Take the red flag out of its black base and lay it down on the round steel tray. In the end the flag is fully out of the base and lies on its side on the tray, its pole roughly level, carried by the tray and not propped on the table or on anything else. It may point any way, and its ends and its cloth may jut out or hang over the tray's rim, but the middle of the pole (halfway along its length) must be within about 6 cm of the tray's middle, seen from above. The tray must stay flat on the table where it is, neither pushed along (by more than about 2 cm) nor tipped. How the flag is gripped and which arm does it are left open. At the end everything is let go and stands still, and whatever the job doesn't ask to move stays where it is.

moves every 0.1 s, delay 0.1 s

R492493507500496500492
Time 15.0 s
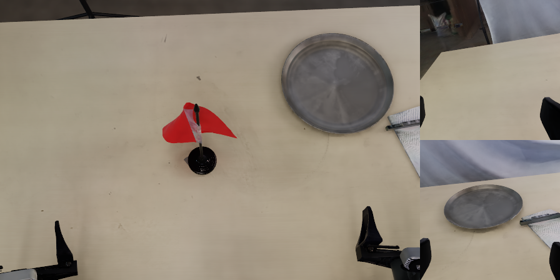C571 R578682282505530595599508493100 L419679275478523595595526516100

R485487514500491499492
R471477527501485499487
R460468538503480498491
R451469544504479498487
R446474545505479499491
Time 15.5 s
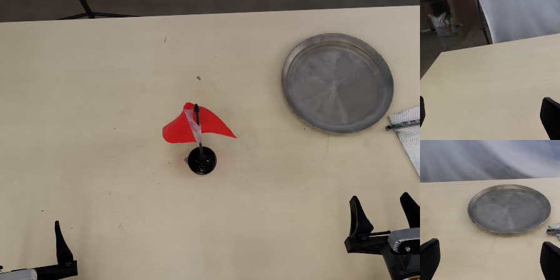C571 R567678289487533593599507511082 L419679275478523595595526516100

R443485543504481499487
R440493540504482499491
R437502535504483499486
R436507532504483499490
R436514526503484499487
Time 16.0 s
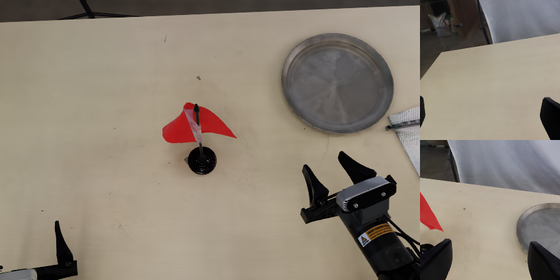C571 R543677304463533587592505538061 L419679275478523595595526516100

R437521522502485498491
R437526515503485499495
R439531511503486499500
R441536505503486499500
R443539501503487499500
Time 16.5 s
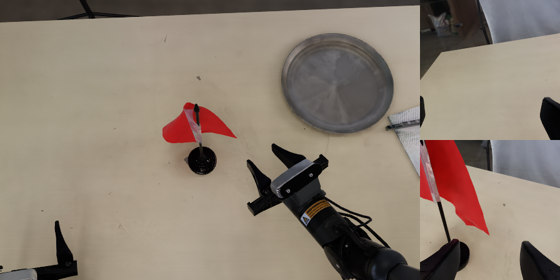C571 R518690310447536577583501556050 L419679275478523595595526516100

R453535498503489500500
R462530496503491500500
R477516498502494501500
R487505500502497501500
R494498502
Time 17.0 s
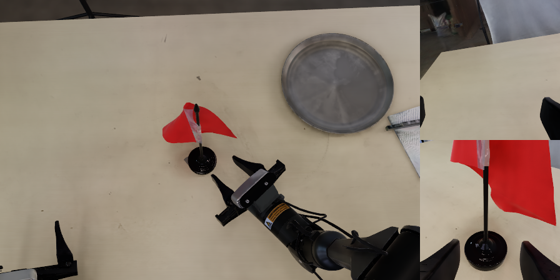C571 R503704308438537570575499567050 L419679275478523595595526516100

R496497502
R497497503
R497497503
R497498502
R498499501
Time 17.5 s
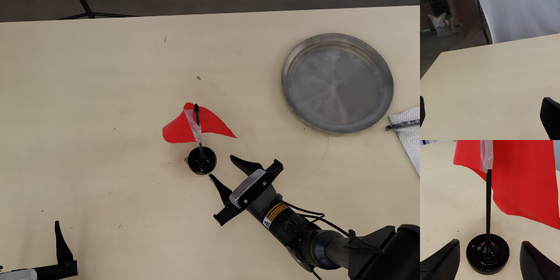C571 R502704308438535570574499567050 L419679275478523595595526516100

hold
hold
hold
R493502507500500500492
R486504513500500501492
R479506520499500501486
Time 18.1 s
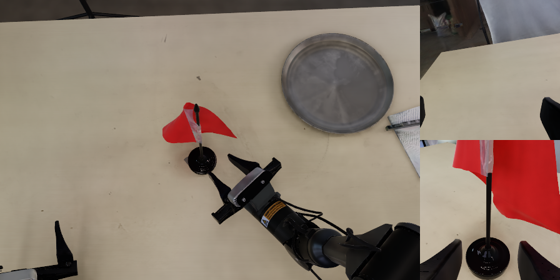C571 R501704309437534570574499567045 L419679275478523595595526516100

R477509522498500500489
R481509519498500499490
R485509516498500499495
R491507510498500499490
R495506507498500499491
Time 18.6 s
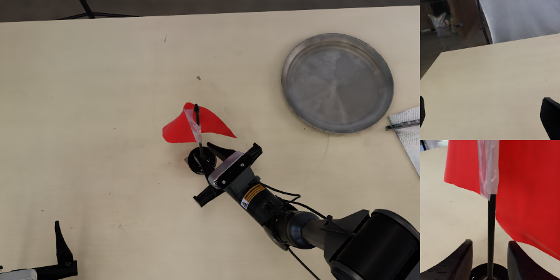C571 R492706317437533570574500567027 L419679275478523595595526516100

R499505503499500499475
R501504502499500499479
R502503502499500499493
R501502501
R501502501
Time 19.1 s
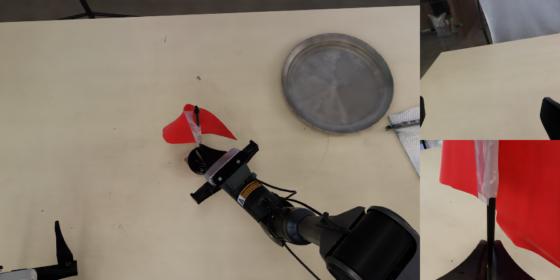C571 R491706318436533570574500568004 L419679275478523595595526516100

R501502501
R501502501
R501502501
R501502500
R501502500
R501502500
R501502500
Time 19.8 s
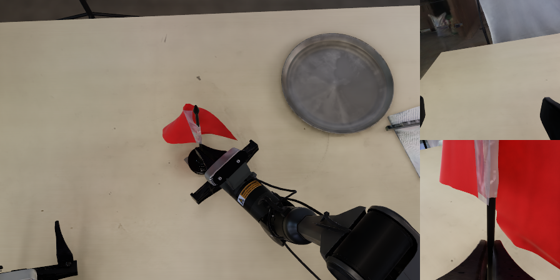C571 R491706318436534569574500568004 L419679275478523595595526516100

R501502500
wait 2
R501494500
R500486500
R500475500
R501464499
R507457507499504503496
R513458517496508504496
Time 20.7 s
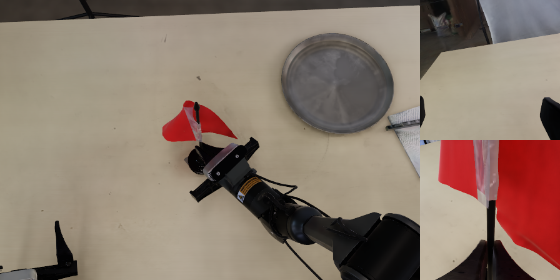C571 R491702319437538568574501567004 L419679275478523595595526516100

R524470531487514505496
R532478541481520507496
R538486543477523509496
R539492541476524510496
R540496536476524511496
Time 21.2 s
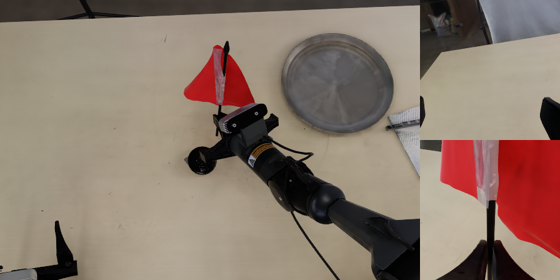C571 R502694333451552571587517547004 L419679275478523595595526516100

R539498533476524512496
R539502529476524513496
R539505527476524513496
R539507523476524513496
R538507521477524514496
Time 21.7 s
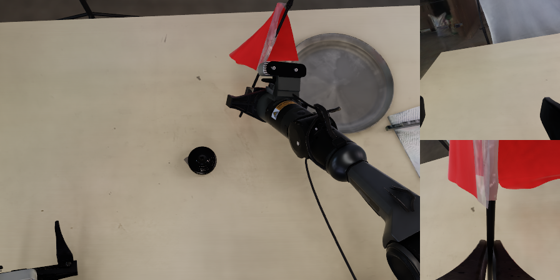C571 R518696346467570563592539505004 L419679275478523595595526516100

R538507518477524515496
R537507516478523515496
R536507513478523516496
R535508511478523516496
R534509509477523516496
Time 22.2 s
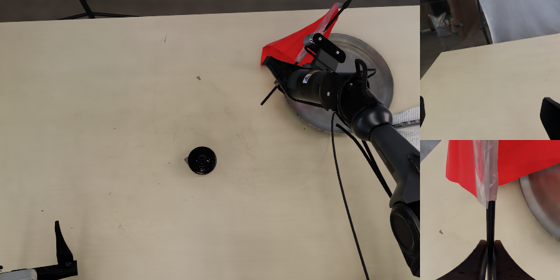C571 R535700354472584546578548460004 L419679275478523595595526516100

R534511507477523517496
R532515506477522518496
R531519505478521518496
R522526504482517516496
R514531504485514514496
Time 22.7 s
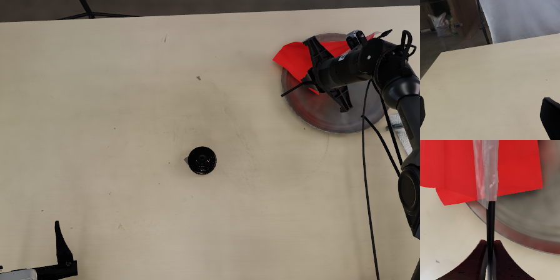C571 R550707357466590526549541423004 L419679275478523595595526516100

R504529504491509510496
R498525504496506507496
R495516504499503504496
R495510505
R497505505
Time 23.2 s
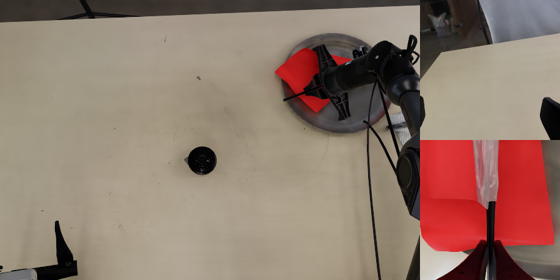C571 R553719357459589517536534413004 L419679275478523595595526516100

R497500506504500500496
R498497506504500500496
R497496506504500500496
R497496505503500500496
R497496505503500500496
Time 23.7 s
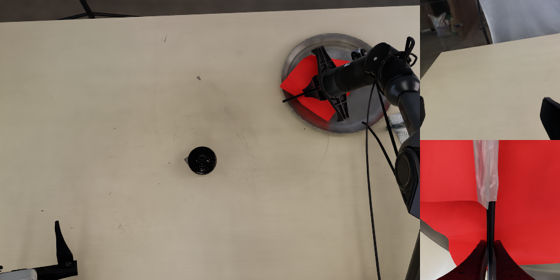C571 R553720357459589518536534413004 L419679275478523595595526516100

R497497504
R497497502
R498497501
R499498500
hold
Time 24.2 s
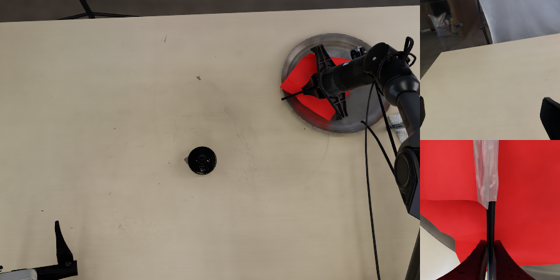C571 R552720358458589520536536414004 L419679275478523595595526516100

hold
hold
hold
hold
hold
R500501499500500500522
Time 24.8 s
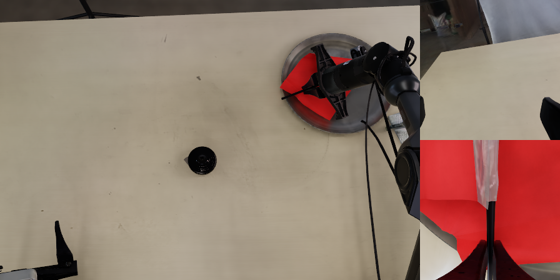C571 R552720358458589520536536414004 L419679275478523595595526516100

R500501499500500500522
R500500500500500500516
hold
hold
hold
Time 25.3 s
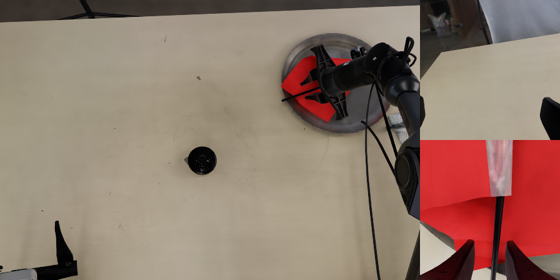C571 R552720358458589520536536414025 L419679275478523595595526516100

hold
R502494499
R503489498
R508474496
R512463494500501500500
R519449491502502500500
R523439490504503499500
R523443489504503498500
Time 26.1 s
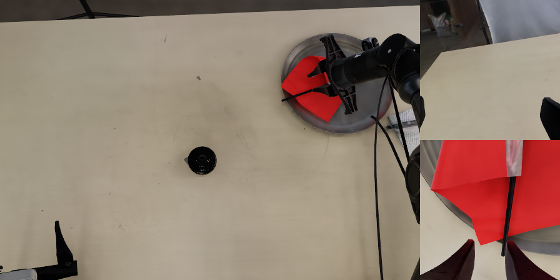C571 R554706358458587524535540415025 L419679275478523595595526516100

R520454487502503498500
R514476489
R509492492
R506501495
R505503496
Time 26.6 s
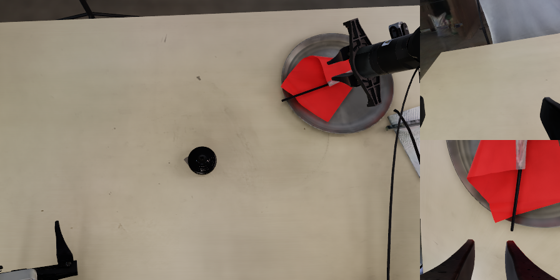C571 R559690355459587528533543416025 L419679275478523595595526516100

R505503496
R505503496
R504503497
R503502498
hold
hold
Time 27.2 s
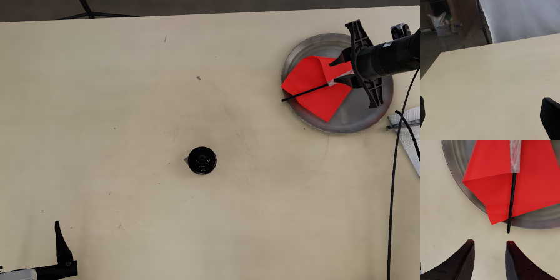C571 R560691355460587528533542416025 L419679275478523595595526516100

hold
hold
hold
hold
hold
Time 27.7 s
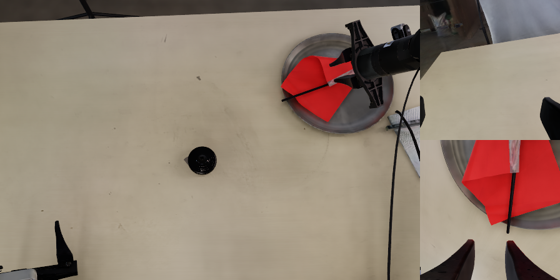C571 R560691354460587528533542415025 L419679275477523595595526516100

hold
hold
hold
hold
hold
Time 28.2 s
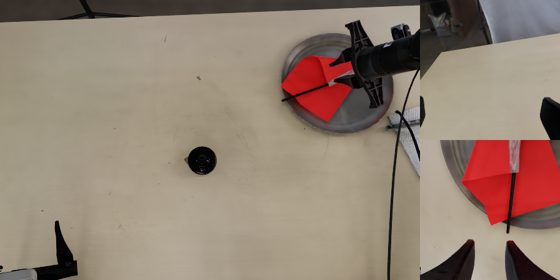C571 R560691354460587527533542415025 L419679275477523595595526516100

hold
hold
hold
hold
hold
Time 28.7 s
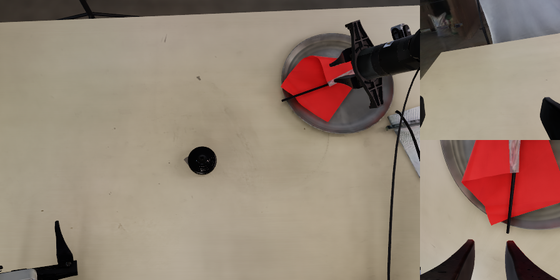C571 R560691354460587527533542415025 L419679275477523595595526516100

done
